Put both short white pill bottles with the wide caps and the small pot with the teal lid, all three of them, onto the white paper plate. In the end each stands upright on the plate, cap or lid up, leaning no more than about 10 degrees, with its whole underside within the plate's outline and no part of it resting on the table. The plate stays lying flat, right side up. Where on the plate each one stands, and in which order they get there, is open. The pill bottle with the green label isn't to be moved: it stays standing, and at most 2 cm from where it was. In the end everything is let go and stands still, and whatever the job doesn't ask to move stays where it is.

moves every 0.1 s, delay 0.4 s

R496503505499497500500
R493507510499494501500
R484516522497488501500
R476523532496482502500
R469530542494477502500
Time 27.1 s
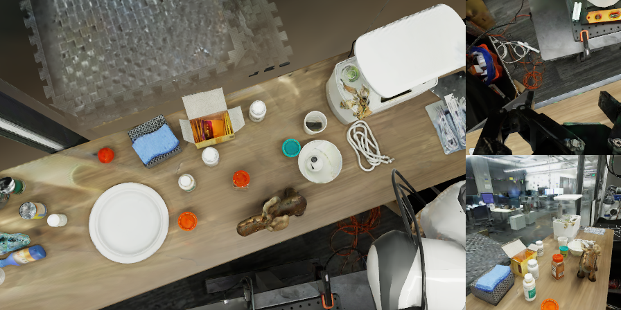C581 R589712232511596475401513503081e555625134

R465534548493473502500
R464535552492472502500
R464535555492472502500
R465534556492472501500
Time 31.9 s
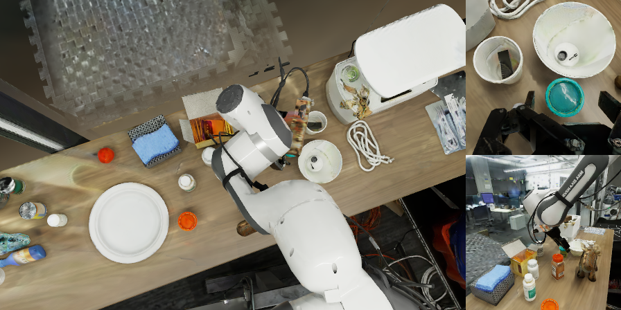C581 R540774296549586484475497403081e537650211

R501505500503501501460
R501505500503501501460
R501504499502501501460
R501504499502500501460
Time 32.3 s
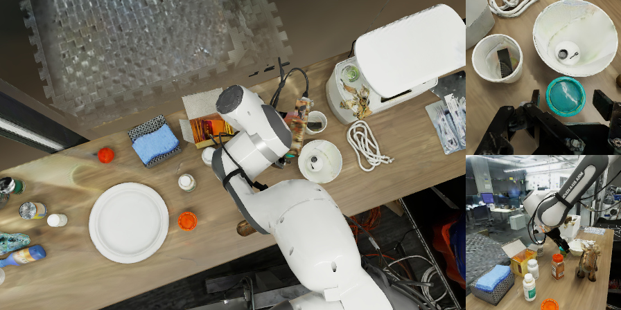C581 R540775296549586485475497403069e537651211

R501504499502500501460
R501495499501500500460
R501486499
R500464499
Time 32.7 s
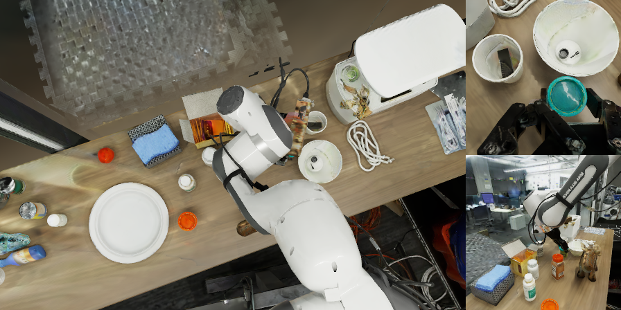C581 R540775296549586486474498403050e537650211

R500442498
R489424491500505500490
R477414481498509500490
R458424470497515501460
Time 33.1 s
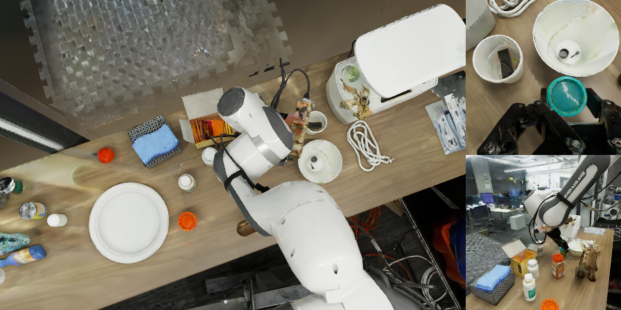C581 R540775296548587486474499403050e537650210

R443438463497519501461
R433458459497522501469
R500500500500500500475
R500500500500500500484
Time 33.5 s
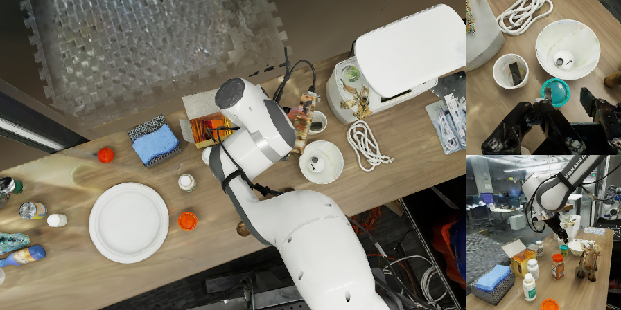C581 R539757296548587486469502405035e538644204

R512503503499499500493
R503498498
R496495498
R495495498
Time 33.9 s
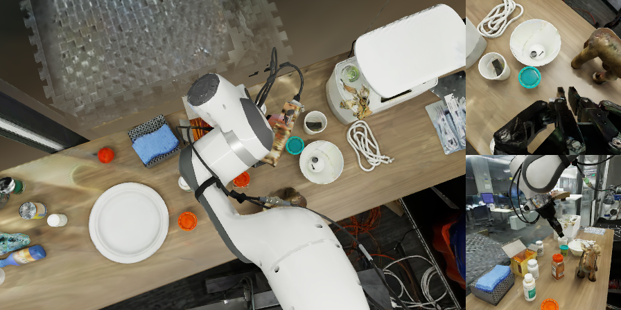C581 R526747289546587482458504409004e536640199

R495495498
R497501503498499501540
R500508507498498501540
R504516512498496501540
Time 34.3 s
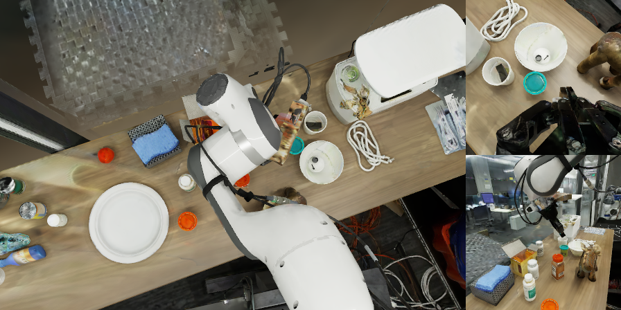C581 R530748290546587482457504410000e537640199

R508525518498494501540
R512529521497492501540
R515531522497489500540
R516530521496488500537
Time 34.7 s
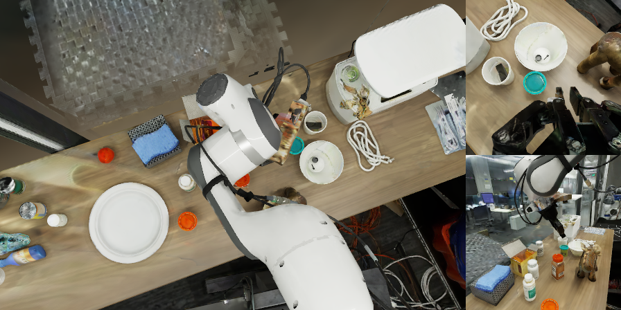C581 R530749290546587482458504409015e537641200

R516529519496487500529
R516529515497488500521
R517530512497489500512
R518531507498492500505
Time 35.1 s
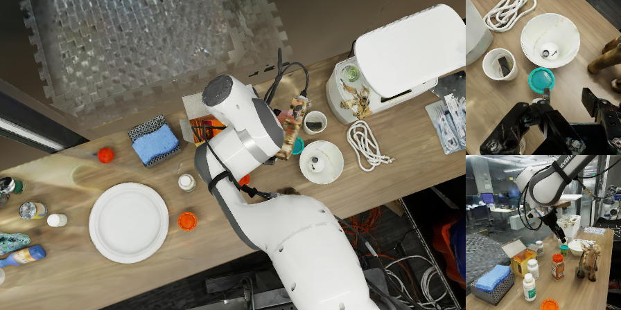C581 R532757294546587484465502406047e537644203

R519531502498495500500
R517527500499497500500
R515522499
R511515500
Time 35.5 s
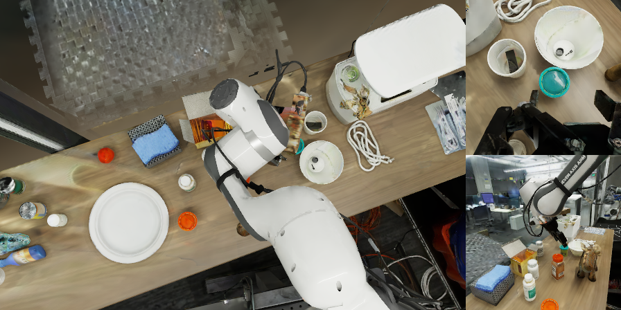C581 R537766297547587487475499403072e537647207

R509510500
R506507500
R506505501
R505504501
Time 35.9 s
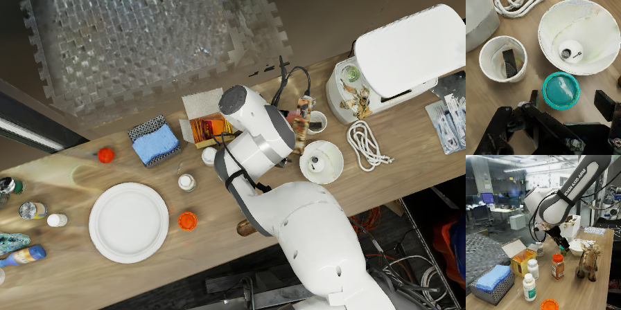C581 R540773297548587487476498403072e538649210

R505503501
R504502502
R504502502
R504502502
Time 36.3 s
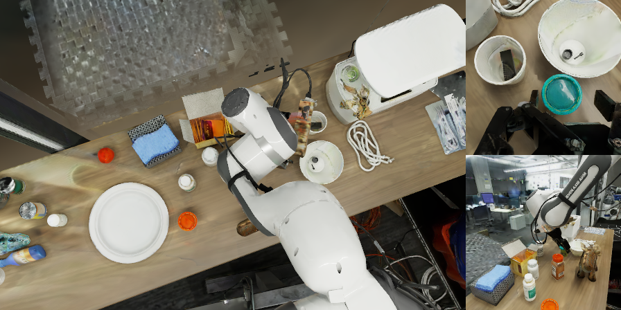C581 R542776296547587487477498403072e538650210

R504502502
R504502501
R503501501
hold
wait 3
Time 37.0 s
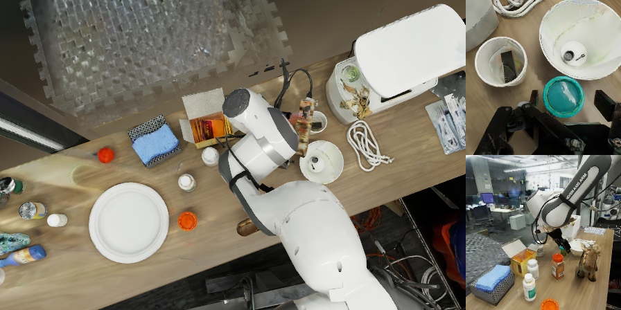C581 R543776297548587488477499403072e538650210

R500500501
R500501501
hold
R500500501
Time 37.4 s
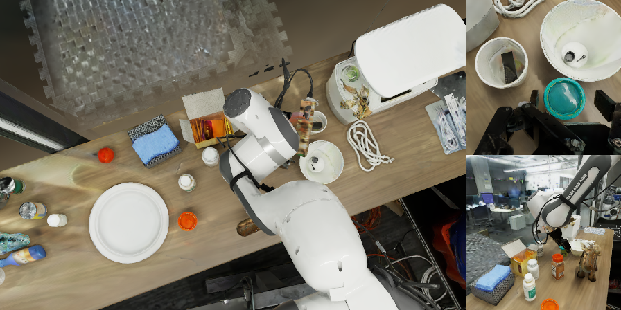C581 R543776297548587488478498402072e539650211

R500500500500500500460
R499499500500500500460
R499500500500500500460
R499500500500500500460
R500500500500500500460
R500500500500500500460
R500500500500500500460
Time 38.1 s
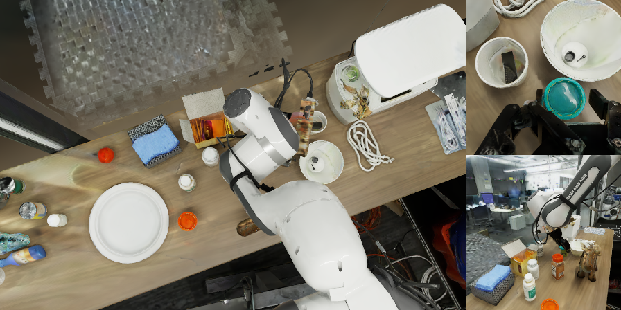C581 R543776297548587488478498402061e539650211

R500500500500500500460
R495491502
R491482504
R490460503
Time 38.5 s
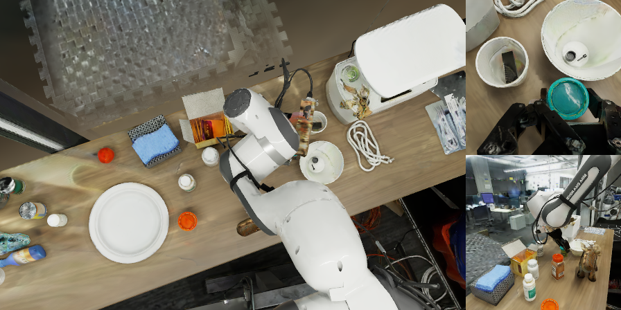C581 R543776297548587488478498402050e539650211

R490438501499501500490
R479424490499507499490
R468418480498511500490
R451430468498517501490
R440444461498521501490
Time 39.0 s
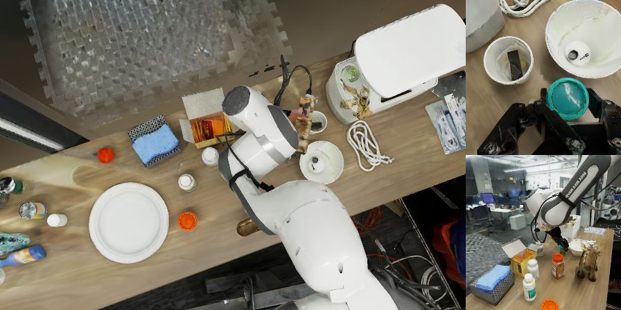C581 R542775299548587489479499402050e539650210

R433461457499524500490
R430473456498526499490
R430482456498527499490
R431486457498528499490
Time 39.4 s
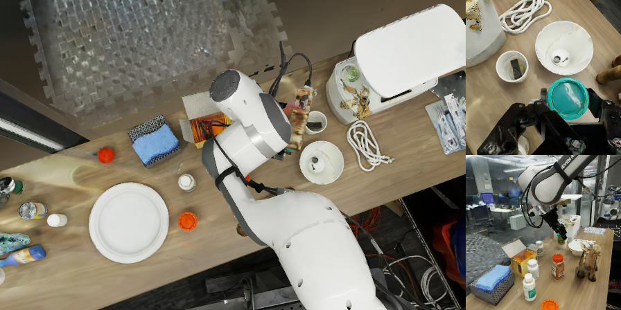C581 R536754297547587486472499404050e538643204

R431491458498528500490
R431494459498528500490
R431497459498528499490
R431499459497528499490
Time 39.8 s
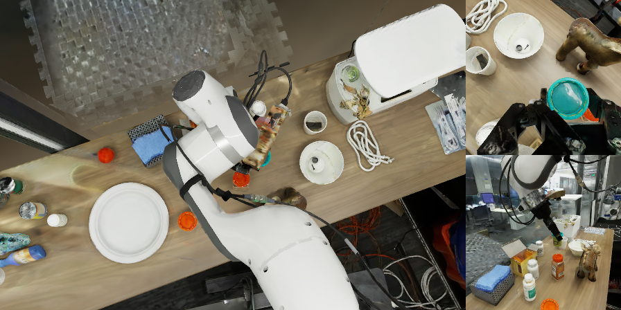C581 R515745283542587474449499414050e533642200

R430502458497528499490
R430503458497528499490
R431505458497527498490
R430506459497527498490
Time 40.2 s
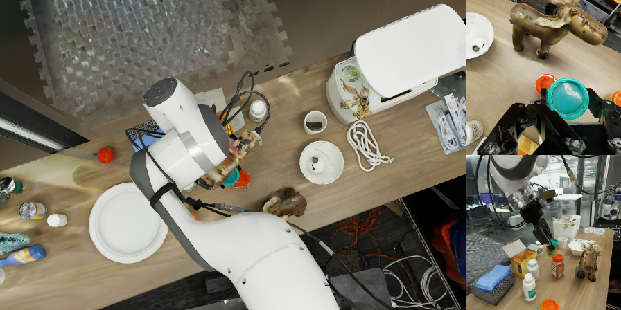C581 R498744273534588466431499427050e529642199

R430509460498527499490
R429512461498527499490
R430515461498527499490
R431517460498527499490
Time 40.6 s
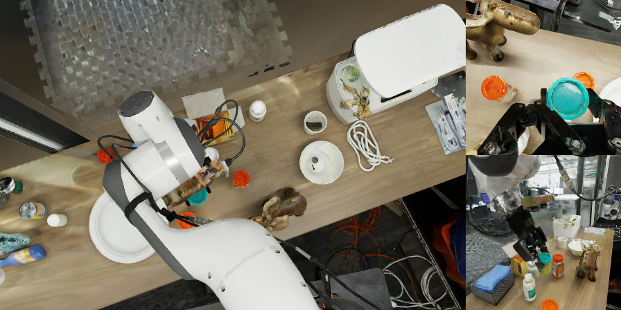C581 R478747261524587458415498447050e525644199

R432521459498526499490
R433524459498526499490
R439527461498524499490
R445529464497522499490
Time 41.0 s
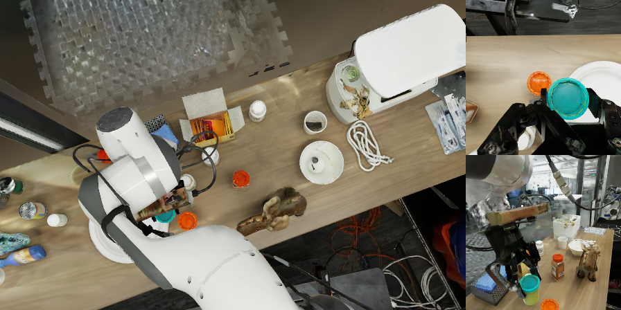C581 R458750251514587453405498470050e521645199

R461527473497517499490
R474524480497513499490
R486514487497509499490
R492505491497506499490
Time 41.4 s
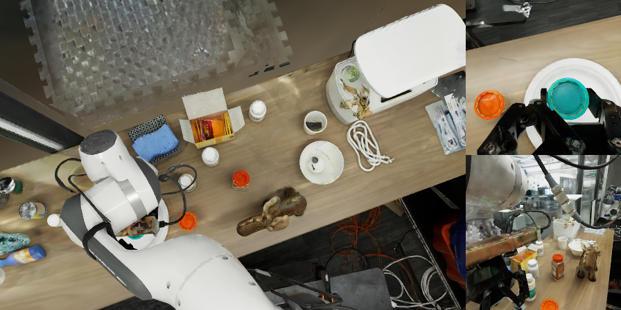C581 R437759239501587451400498495050e515648198

R494498492498505499490
R494495493498504500490
R494494492498504500490
R494494492498503500490
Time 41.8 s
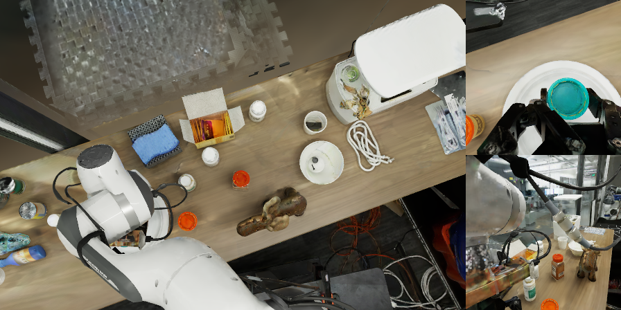C581 R430768235496587451400499505050e512651199

R496494493498503499490
R498495494
R499496496
R501496497
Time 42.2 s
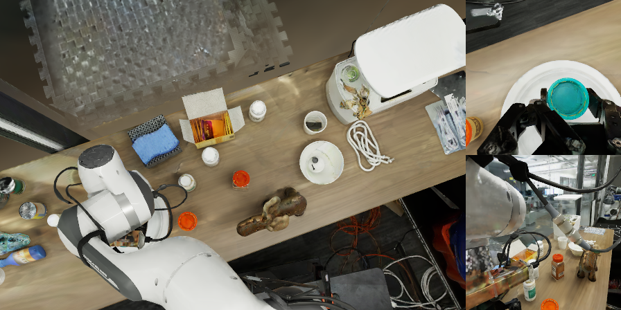C581 R429768235495587450400499507050e511651199

R502497498
R503498499
R503499499
R503500499
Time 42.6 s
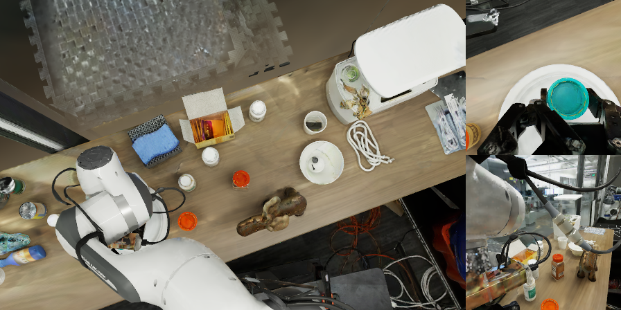C581 R428767233494586450400499509050e511651199

R502500500
R502500500
hold
hold
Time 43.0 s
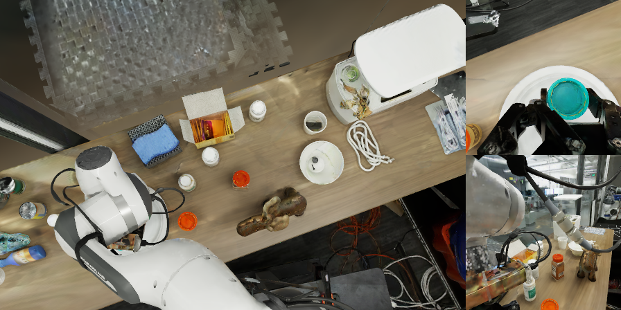C581 R428767233495586449400499509050e511651198

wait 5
R498506503
R495512505
R494517506
R493522507
R492522507
R491521508
R490517509
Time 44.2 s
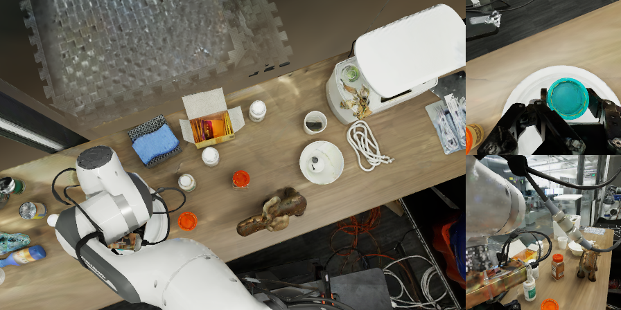C581 R428767233495586449400500509050e511651198

R489515509502499502490
R489512509502499502531
R489511509502499502531
R489510509502498502531
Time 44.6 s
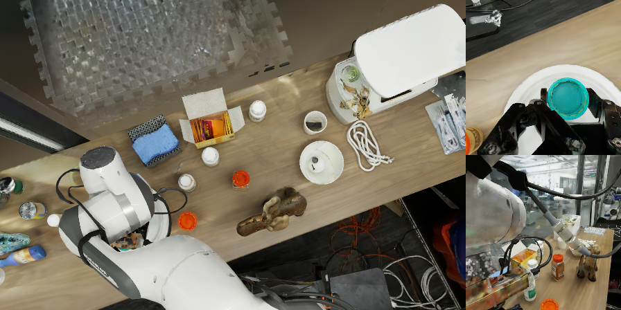C581 R429771232496585448400501510050e511653200

R489510509502498502524
R491501510502499502516
R495491511502500502508
R510475521502504501500
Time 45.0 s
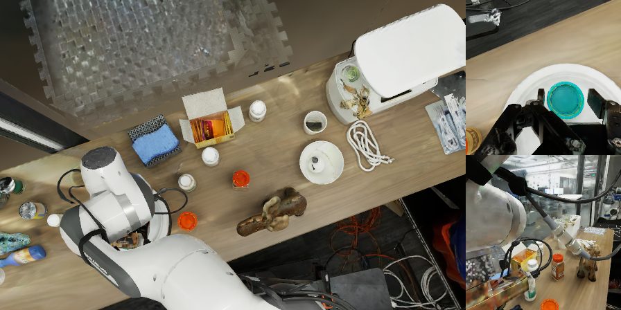C581 R429771233496585448400501510061e510653200

R524460530502507500500
R542453541502512500500
R554451547501516499500
R562457549500519499500
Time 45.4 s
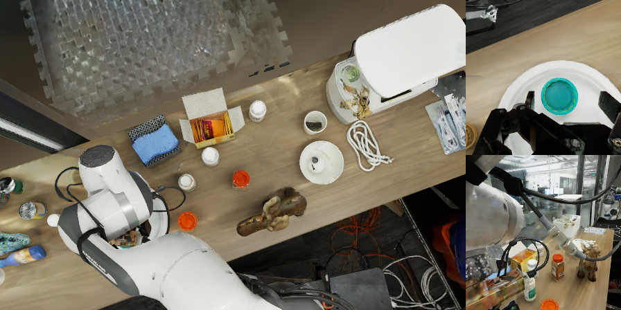C581 R427771235495586449400500510081e510654200

R566466546499520499500
R566474544499520499500
R564479543499520498500
R563483543499520498500
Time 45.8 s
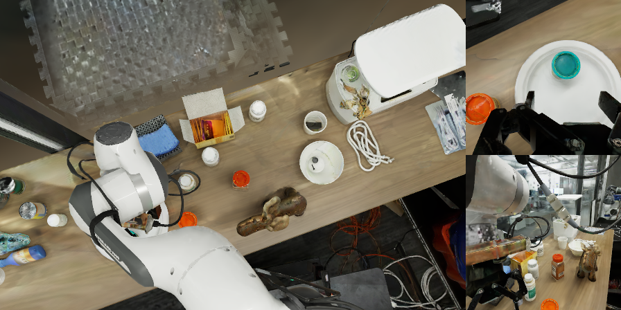C581 R437760250489588454402498520081e516649200

R561484544499521498500
R560486546499521499500
R560487548499521499500
R559489550499521499500
